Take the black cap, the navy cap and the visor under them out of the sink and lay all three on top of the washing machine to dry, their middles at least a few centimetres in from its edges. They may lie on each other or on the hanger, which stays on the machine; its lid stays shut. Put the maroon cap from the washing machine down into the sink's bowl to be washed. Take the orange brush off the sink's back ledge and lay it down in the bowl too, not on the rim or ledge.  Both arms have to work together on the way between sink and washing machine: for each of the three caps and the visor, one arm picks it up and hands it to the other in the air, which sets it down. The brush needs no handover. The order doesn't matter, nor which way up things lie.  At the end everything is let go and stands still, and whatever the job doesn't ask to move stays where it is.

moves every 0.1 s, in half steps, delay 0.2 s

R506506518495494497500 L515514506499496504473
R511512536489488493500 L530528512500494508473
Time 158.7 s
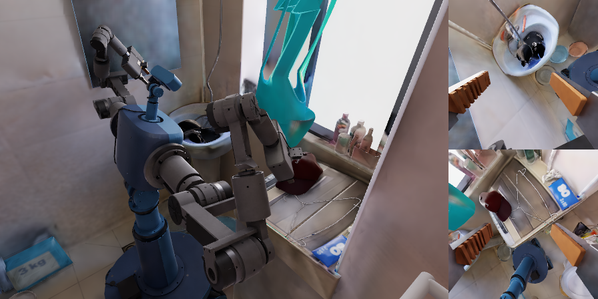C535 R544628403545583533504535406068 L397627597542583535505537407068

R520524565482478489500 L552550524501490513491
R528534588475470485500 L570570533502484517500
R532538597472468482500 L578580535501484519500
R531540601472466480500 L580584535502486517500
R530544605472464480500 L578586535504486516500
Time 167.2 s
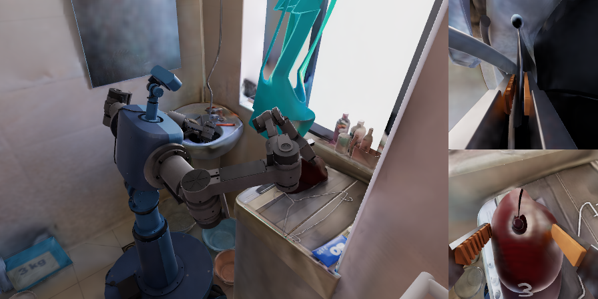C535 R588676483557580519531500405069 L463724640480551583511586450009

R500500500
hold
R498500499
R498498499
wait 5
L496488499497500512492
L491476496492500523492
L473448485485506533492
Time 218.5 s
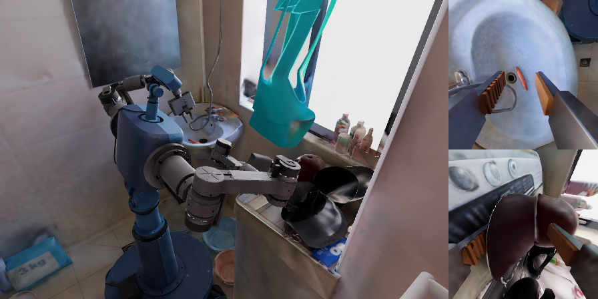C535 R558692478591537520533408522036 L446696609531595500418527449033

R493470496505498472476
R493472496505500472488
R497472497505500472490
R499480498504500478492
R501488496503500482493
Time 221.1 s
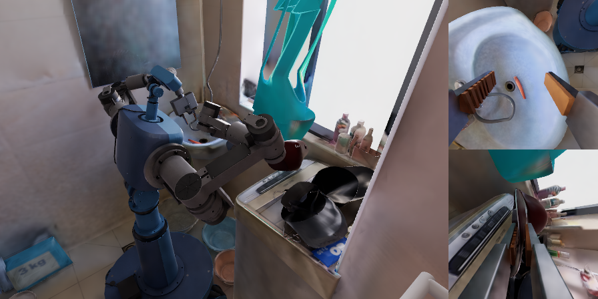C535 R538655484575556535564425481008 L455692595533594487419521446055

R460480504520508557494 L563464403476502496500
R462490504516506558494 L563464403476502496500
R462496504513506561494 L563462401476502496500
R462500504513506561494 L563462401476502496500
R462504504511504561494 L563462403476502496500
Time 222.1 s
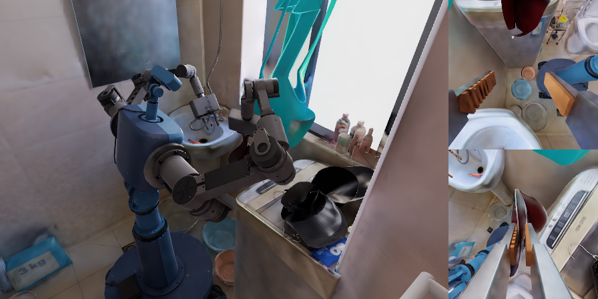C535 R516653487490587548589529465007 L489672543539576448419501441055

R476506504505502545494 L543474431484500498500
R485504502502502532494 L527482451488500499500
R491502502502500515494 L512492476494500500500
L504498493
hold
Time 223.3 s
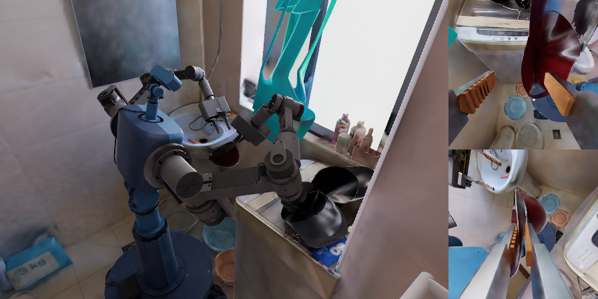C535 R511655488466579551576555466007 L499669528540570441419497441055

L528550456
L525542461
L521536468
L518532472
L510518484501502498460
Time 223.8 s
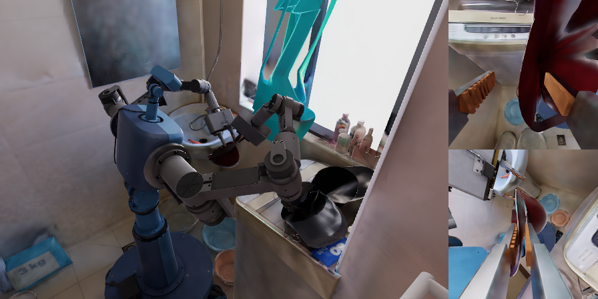C535 R511655488466579551576555466007 L506681517540570441419498442055

L501506496501502498460
L500500500500500500470
L500498500500498500481
L500500500500500500492
L501500502500500500492
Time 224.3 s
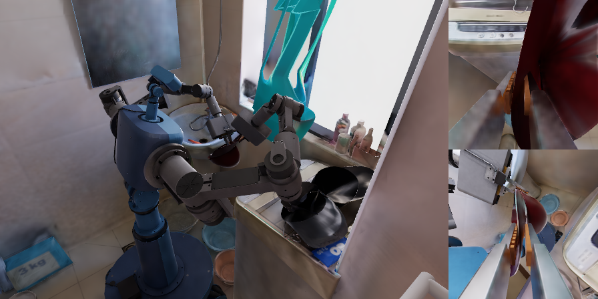C535 R512655488466579551576555466007 L507683515540570441418498443009

L500500500500500500492
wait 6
R500500500500500500524
R500500500500500500524
R500500500500500500509
hold
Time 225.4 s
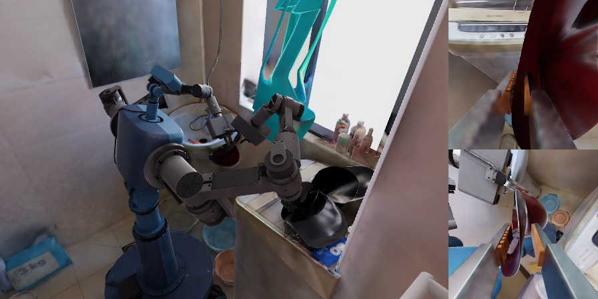C535 R511654488466579551576556465031 L507683515540570441418498443009

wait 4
R507484489
R514468479
R523446467 L489500520504498501492
R530430456 L477500539508496502492
R527440462 L460500574515494504492
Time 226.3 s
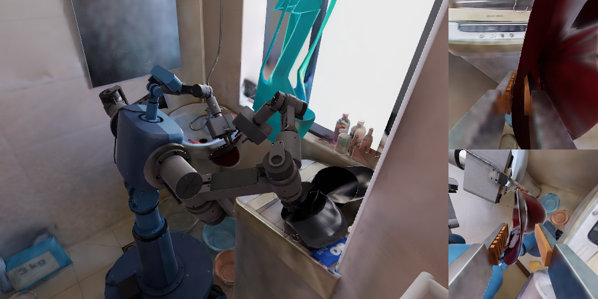C535 R514648484465579551576556465031 L507684517540571442419498442008

R517458474 L447502600521490508492
R507480487 L440502610521488506492
R501494496 L437500612524488504492
L437500614524488504492
L435500613524486504493
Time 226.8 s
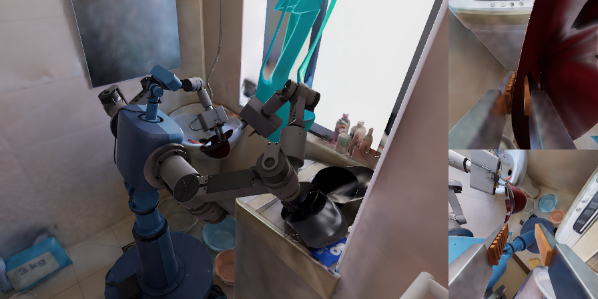C535 R518639478466579551575556465031 L492684541540582459424505435008

L435500613524484504493
L436500611524486504493
L434502611524486504493
L434502611524484504493
L432502610524482502493
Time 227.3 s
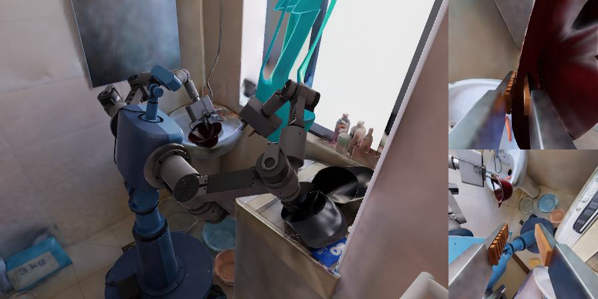C535 R518639478466579551575556465031 L475685571540590484432517429008

L431502612524482502493
L431502612524484502493
L432504610524482502493
L432508610524482504493
L434510611524482504493
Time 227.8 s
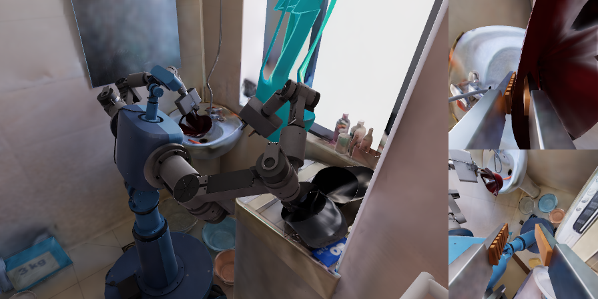C535 R518639478466579551575556465031 L456685601538592511443533425008

L436518609524482504493
L438524610524482504493
L452546605520484503493
L466564599516488502493
L487578571508492502493
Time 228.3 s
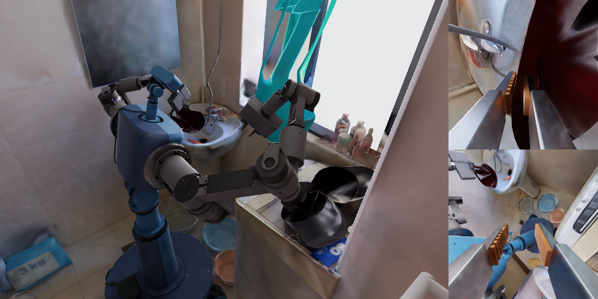C535 R518639478466579551575556465031 L441692630531588536453547425008

L505588551
L516590541
L518590540
L515574529
L511558521
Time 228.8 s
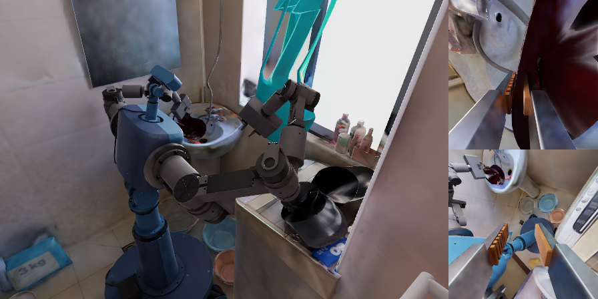C535 R518639478466579551575556465031 L441714645529587540456550425008

L507542514
L506534510
L503518505
L502504501
hold
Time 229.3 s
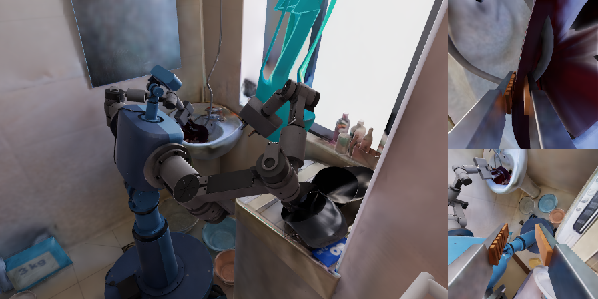C535 R518639478466579551575556465031 L443724649529587541456550426008

hold
L501502498500500500533
L501502498500500500533
L500500500500500500515
hold
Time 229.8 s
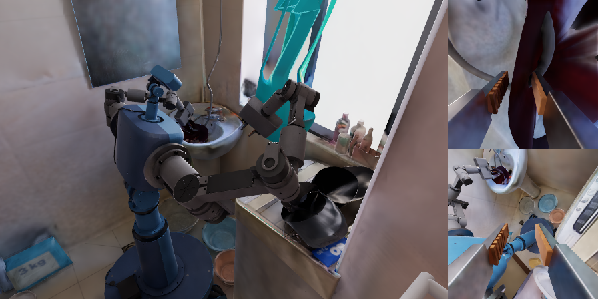C535 R518639478466579551575556465031 L443724649529587541456550425041

hold
hold
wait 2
L492482492
L488464482
L483446477
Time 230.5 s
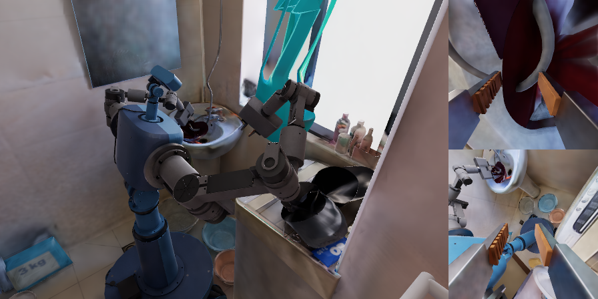C535 R518639478466579551575556465031 L442722647529587540456549425041

L482434475
L489416479
L499402481
L504420486
L504444491
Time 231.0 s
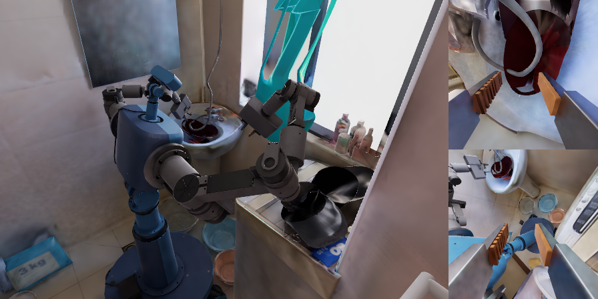C535 R518639478466579551575556465031 L440704642529587540456549425041

L502472494
L501492498
hold
hold
R507514496498492493470
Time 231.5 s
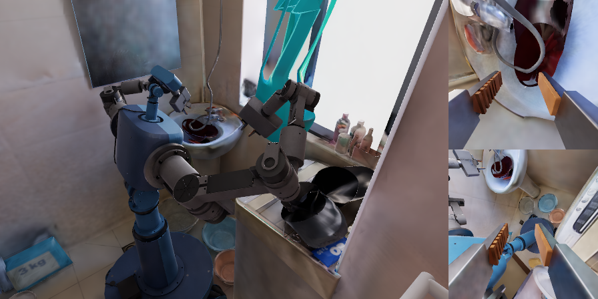C535 R518639478466579551575556465031 L440696641529587541456550425041

R513526491495482486470
R523546485490468477494
R532562480485458469500
R535570478483454469500
R537572479481452468500
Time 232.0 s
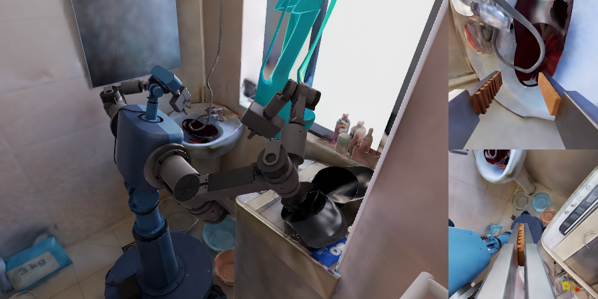C535 R523648474470587539590539482000 L440696641529587541456550425041

R537572479481450468500
R539572479481450470500
R541574478479452472500
R541578478479450472500
R543586478479450472500
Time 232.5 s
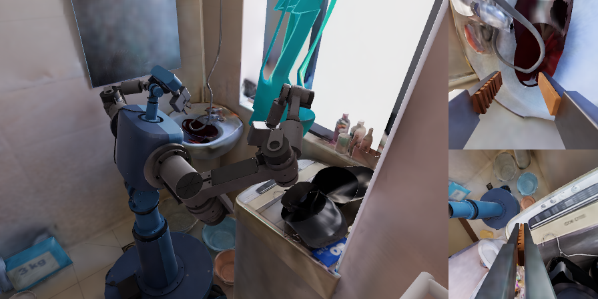C535 R535669468488599509596509528000 L440696641529587541456550425041

R543594478476450473500
R537594479482464481500
R530590481489476487500
R523576485493488494500
R513564489
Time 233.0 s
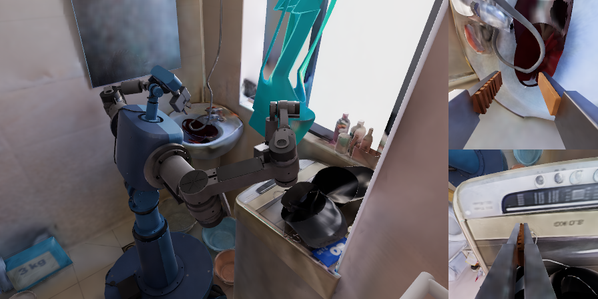C535 R545690463506600492582499558000 L440696641529587541456550425041

R508542492
R508526492
R513512491
R515502490
R517498490
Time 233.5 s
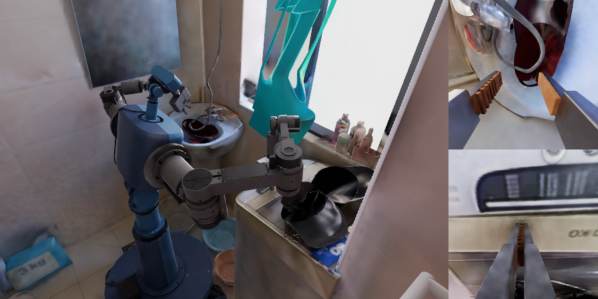C535 R548700461507599491581500559000 L440696641529587541456550425041

R518500488
R518500488
R517498490
R517498490
R517498490
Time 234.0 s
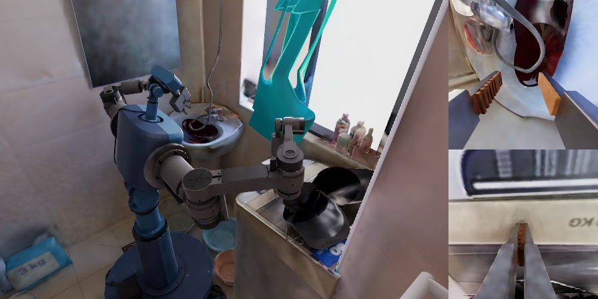C535 R552700458506599491581500559000 L440696641529587541456550425041

R510500494
hold
R492488506
R484476514
R481458518501500498540
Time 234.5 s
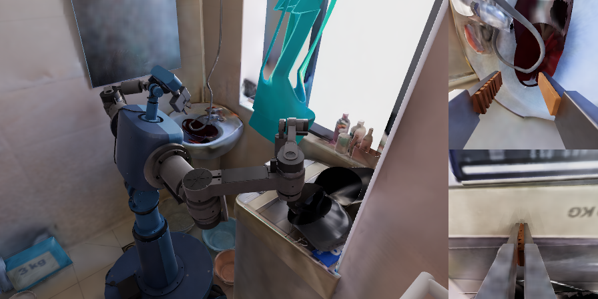C535 R553699457506599491581500559000 L440696641529587541456550425041

R481444516501500498540
R481424516500500500520
R479410515
R482430512
R487452509
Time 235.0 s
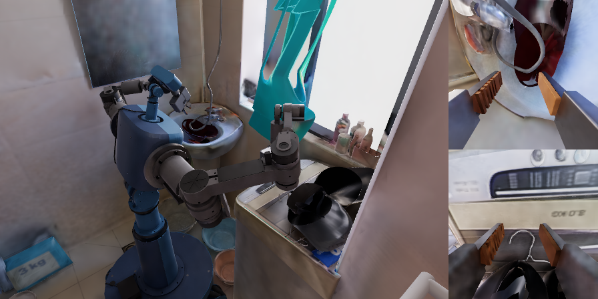C535 R548681461507599491581500558041 L440696641529587541456550425041

R495476505
R499492502
hold
hold
hold
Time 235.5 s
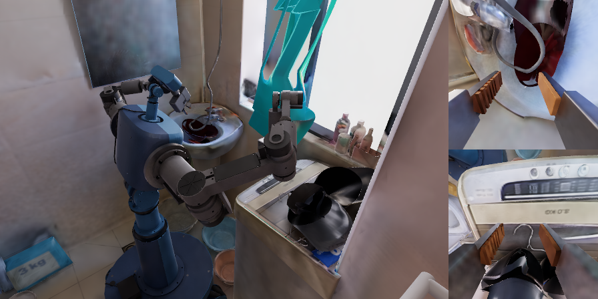C535 R547676462507599491581500558041 L440696641529587541456550425041

hold
hold
hold
hold
hold
